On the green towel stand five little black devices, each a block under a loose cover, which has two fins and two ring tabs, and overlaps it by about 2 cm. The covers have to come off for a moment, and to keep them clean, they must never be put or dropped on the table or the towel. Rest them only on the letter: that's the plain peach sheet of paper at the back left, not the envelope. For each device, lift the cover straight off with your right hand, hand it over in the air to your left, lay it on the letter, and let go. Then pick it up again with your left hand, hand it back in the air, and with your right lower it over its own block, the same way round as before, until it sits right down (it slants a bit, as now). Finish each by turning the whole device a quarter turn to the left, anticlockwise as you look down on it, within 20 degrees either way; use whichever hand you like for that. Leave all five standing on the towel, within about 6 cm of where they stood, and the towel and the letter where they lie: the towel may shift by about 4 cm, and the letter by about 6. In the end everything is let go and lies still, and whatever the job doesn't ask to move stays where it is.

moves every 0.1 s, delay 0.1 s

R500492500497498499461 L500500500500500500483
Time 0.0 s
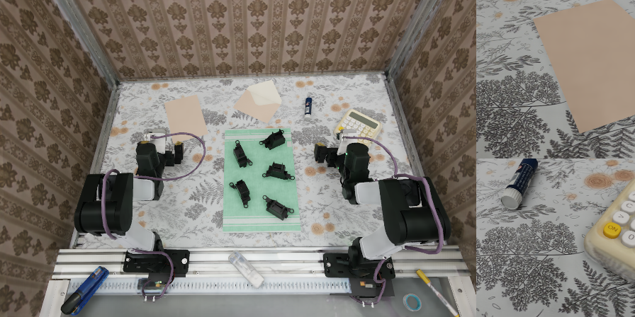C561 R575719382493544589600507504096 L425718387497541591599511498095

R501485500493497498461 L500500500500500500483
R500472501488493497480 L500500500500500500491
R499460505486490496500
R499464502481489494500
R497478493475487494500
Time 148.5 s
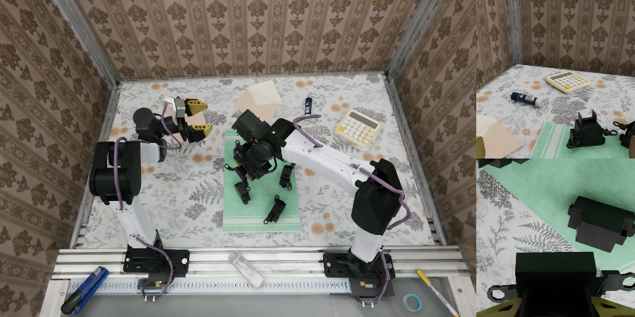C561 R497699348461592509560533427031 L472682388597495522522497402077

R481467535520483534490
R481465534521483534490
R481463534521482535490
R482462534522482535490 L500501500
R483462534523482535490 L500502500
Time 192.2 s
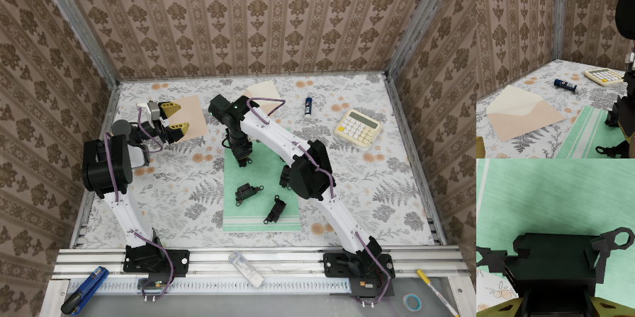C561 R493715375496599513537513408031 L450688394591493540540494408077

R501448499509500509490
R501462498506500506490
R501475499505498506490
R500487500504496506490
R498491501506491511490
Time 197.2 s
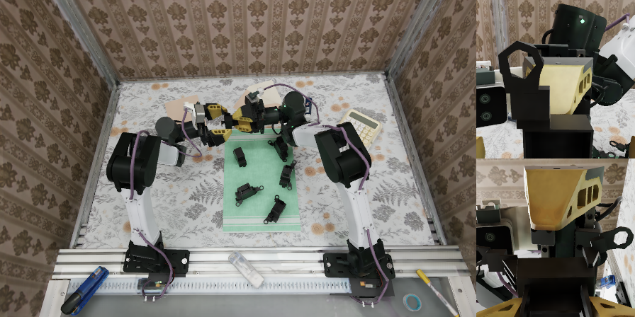C561 R488689386402494483494600496031 L487687386597487518518497402077

hold
hold
L500500500499500500460
L500500500499500500460
L500500500499500500460
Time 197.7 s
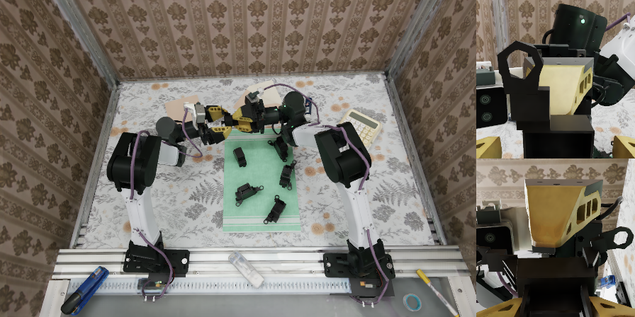C561 R488689386402494483494600496031 L487687386597487518518498402049

L500500500499500500461
L500500500499500500470
L500500500499500500470
L500500500499500500470
R500500500499500499540
R500500500499500499540
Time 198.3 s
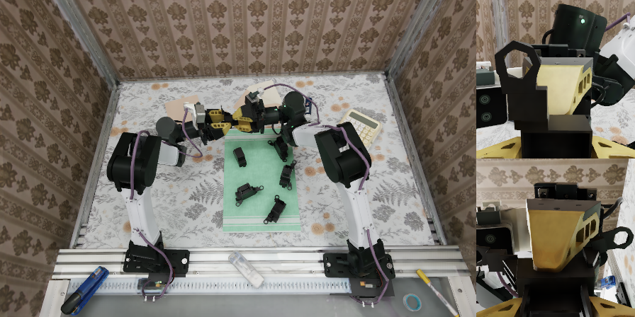C561 R488689387402494484494600496035 L487687386597487518518498402031

R500500500499500499539
R500499499500500500510
hold
R500498499
R500498499
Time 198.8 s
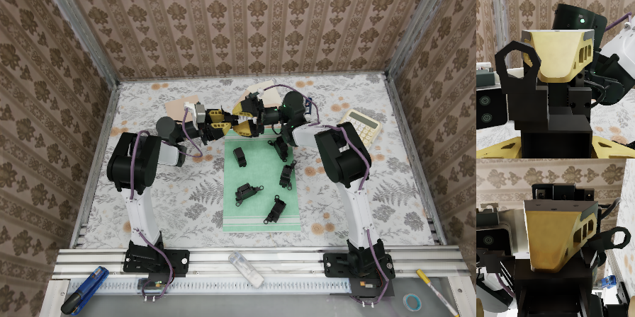C561 R488689387401494484495600495077 L487687386597487519518497402030

R500498499
R500498499 L493499499499500500490
R500498499 L486499499498499500490
R500498499 L476498498498499502490
L467497495499499504490
R500498499 L463498497496497510490
L466497498493497516490
L470497503490497521490
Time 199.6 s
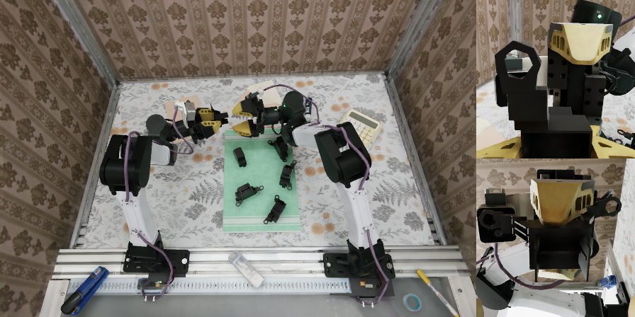C561 R488689387401494484495600495077 L478687389596493525525493403030

L472504509487497523490
L469513515483496524490
L464517516480494526490
L460514515479492528490
L458512514480492530490
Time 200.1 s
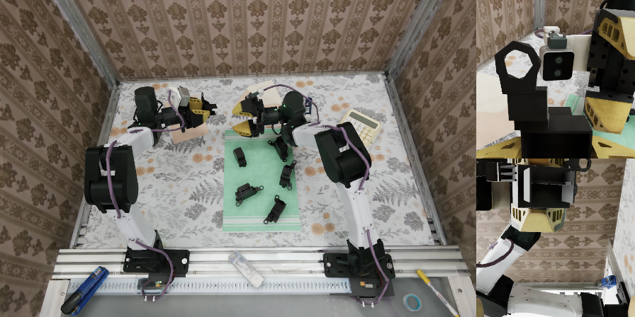C561 R488689387401494484495600495077 L469685398593517532534491406030

L458518512478492530490
L459530509475492529490
L463543504473493526490
L467546500474493524490
L472546500477493523490
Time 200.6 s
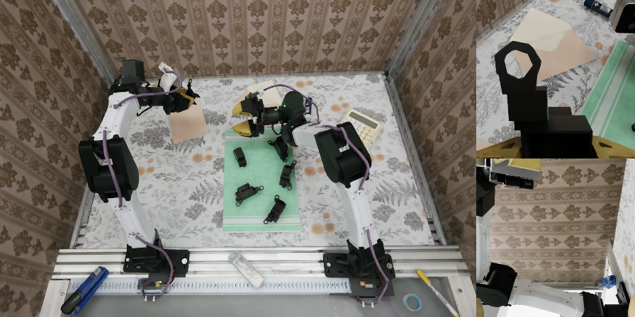C561 R488689387401494484495600495077 L454686409575554538550491414031

L475543501480493522490
L479544501481493522490
L481545502482493521490
L487546500483493521490
L491546498483492521490
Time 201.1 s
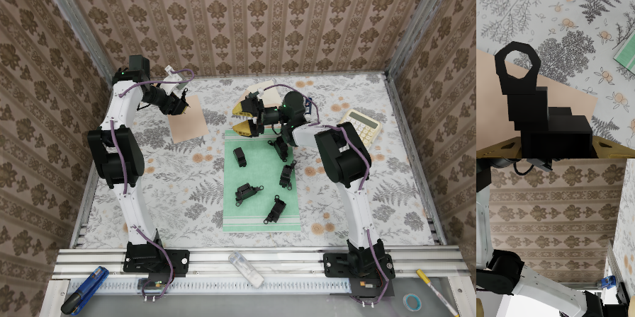C561 R488689387401494484495600495077 L445700413553579531561490421031

L493543496483490521490
L493540496484490521490
L494528495488491515490
L493525494488491513490
L493523494489491512490
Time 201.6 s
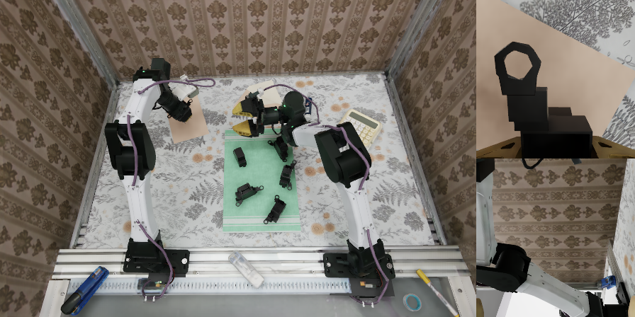C561 R488689387401494484495600495077 L443715413525595520569497428031

L495521496490493511490
L498522493491495507490
L499520492492496504490
L499517493494497501490
L499516494495497500490
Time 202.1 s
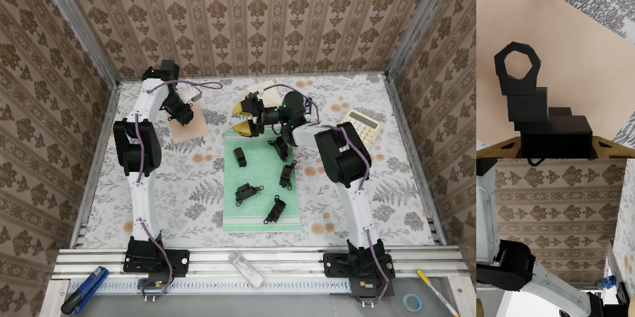C561 R488689387401494484495600495077 L442720413511598515574502432031

L501518494495498499490
L501521493495498499490
L502522493495499499490
L502521493495499498490
L503518496496499498490
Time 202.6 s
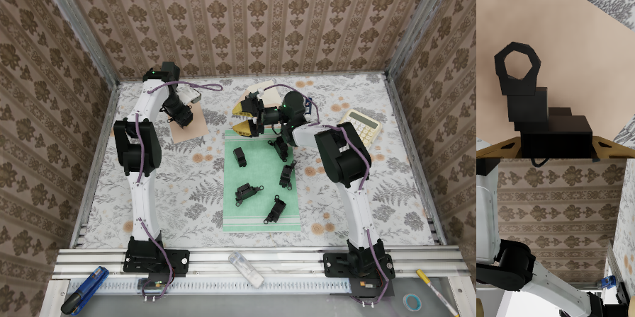C561 R488689387401494484495600495077 L441722412510599514574502433031

L503517497497499498490
L503517496496499498490
L503516496496499498490
L503515496496499498490
L503515496496499498490
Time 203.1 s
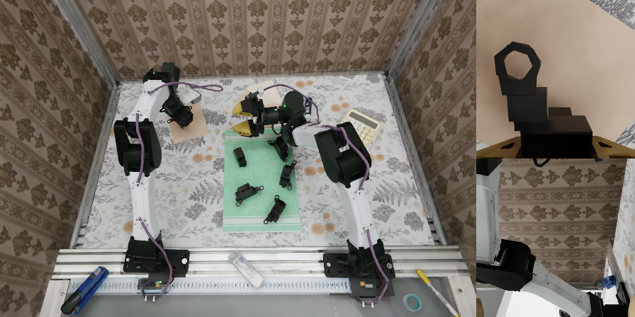C561 R488689387401494484495600495078 L441723412510599514574502433031

L503514496497499498490
L503513496497499498490
L503508497498499498490
L503503500
L503500500
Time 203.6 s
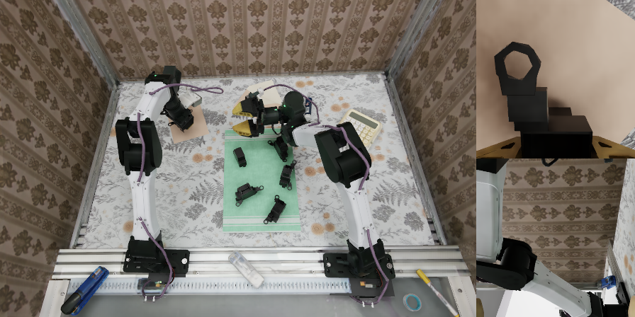C561 R488689387401494484495600495078 L441726411509599511575500434031

L503500500
L502500499
hold
hold
hold
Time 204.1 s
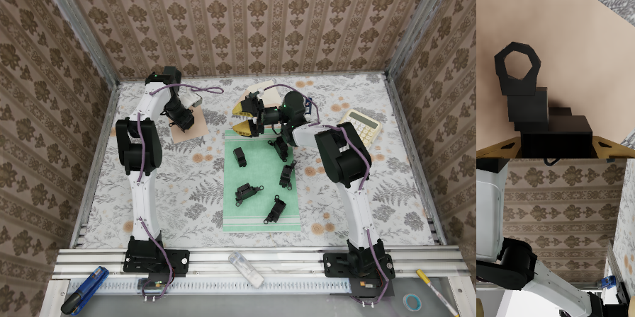C561 R488689387401494484495600495078 L442727411511599511575499434031

hold
L500499500
hold
L500499500500501500530
L500499500500501500530
L500499500500501500525
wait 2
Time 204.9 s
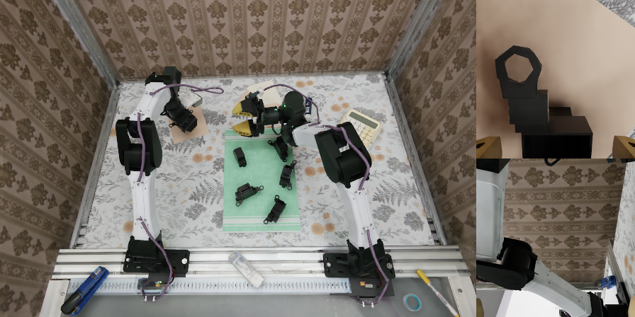C561 R488689387401494484495600495078 L442727411511599511575499434059

hold
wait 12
L500499501500499500460
L500500501500499500460
L500500500500499500460
L500502499499499500470
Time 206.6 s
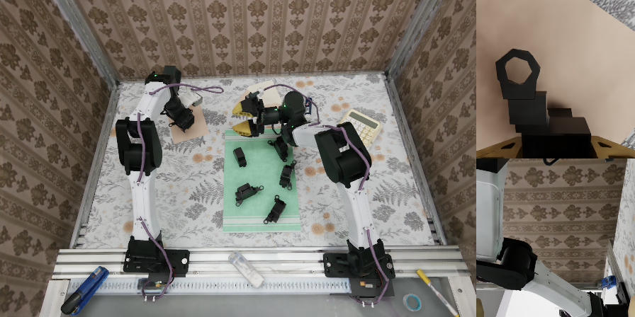C561 R488689387401494484495600495078 L442726412511599512575499434030

L500502499499499500470
L500502499499500500470
L498496499500500499490
L497490499
L497475500504502492490
L498460500507504487490
L500447497511507481490
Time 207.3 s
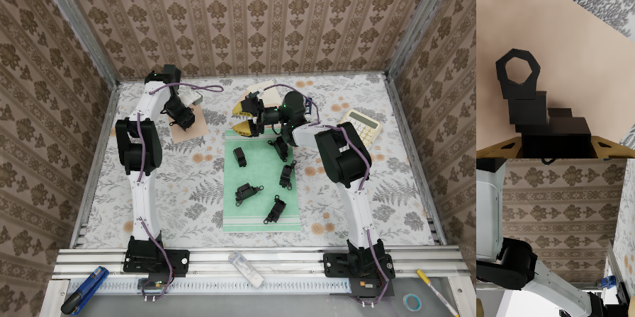C561 R488689387401494484495600495078 L443725412515598512574497433030

L500432496514508478490
L505421493517509477490
L511422490518510476490
L518432483517511475490
L521441480516512475490
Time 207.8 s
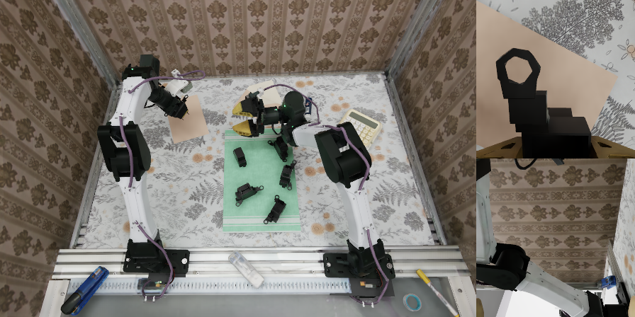C561 R488689387401494484495600495078 L443706412540589524568489427030

L523448480517512475490
L525449483520511474490
L526454482521510474490
L527456482523510474490
L527461483524510474490
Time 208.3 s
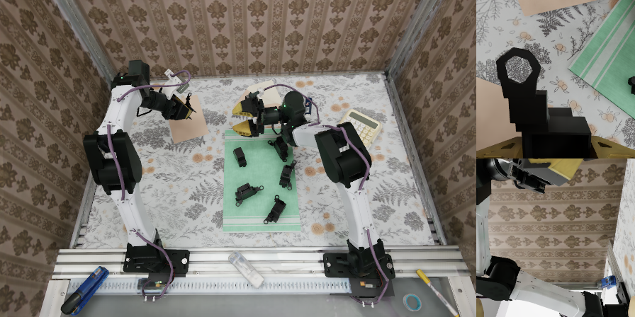C561 R488689387401494484495600495078 L452695403567569527555479419030

L528465484524510473490
L527467484524510473490
L526468484524509473490
L526466483525509473490
L525464483525509473490
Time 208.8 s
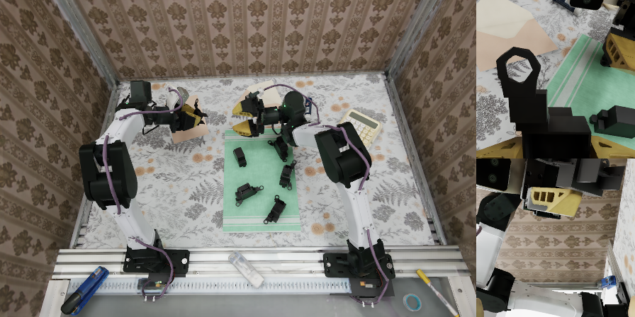C561 R488689387401494484495600495078 L461694396586541530541478412030

L527462482526510473490
L527461480527511473490
L525460478527510474490
L524463475527511473490
L526474473519510476490
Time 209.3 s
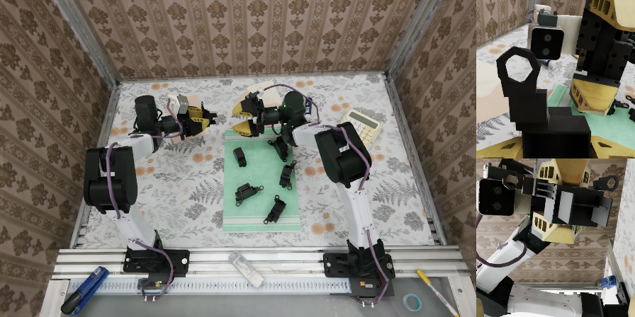C561 R488689387401494484495600495078 L469689392595511529531485406030

L528483470511508480490
L531486471511507484490
L530485475513505488490
L523484484513501492490
L512484495511497494490
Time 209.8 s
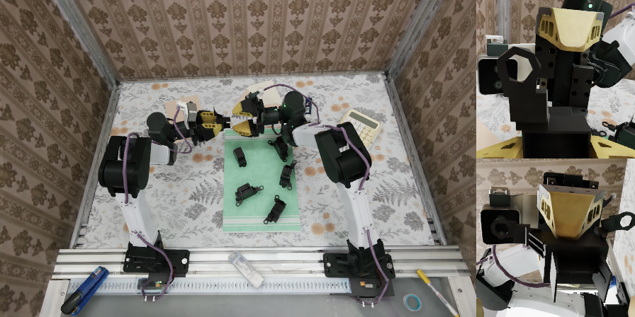C561 R488689387401494484495600495078 L481689386598493518517489402030

L506489501508494495490
L505495503505494496490
L506496504504494497490
L504495504504495497490
L504495505504494497490
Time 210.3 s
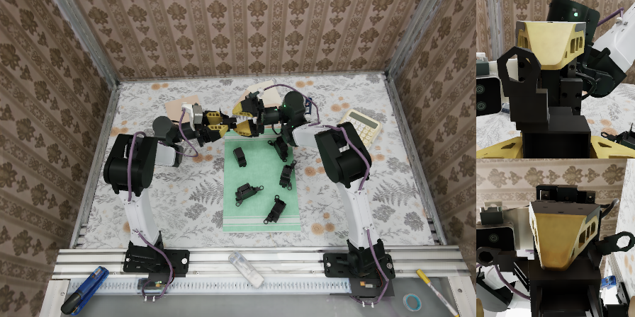C561 R488689387401494484495600495078 L485688385598490516516494401030

L505496506504494497490
L503494506504494498490
L501493506505494498490
L498492506505494498490
L497493506504494498490
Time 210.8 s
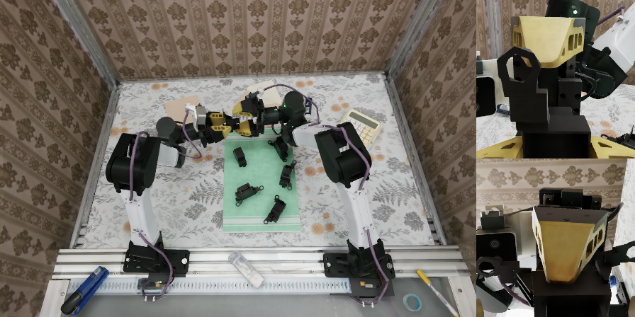C561 R488689387401494484495600495078 L488688384598490516516494401030

L497493506504495498490
L497493506504495498490
L498493505503495498490
L498494503503497498490
L498495501503498499490
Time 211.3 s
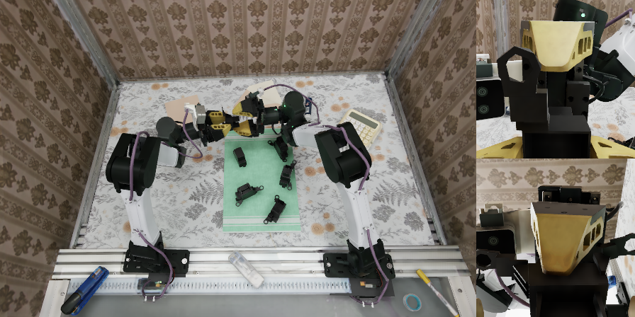C561 R488689387401494484495600495078 L487688386597488520519495402030

L499496499
L499498499
hold
hold
hold
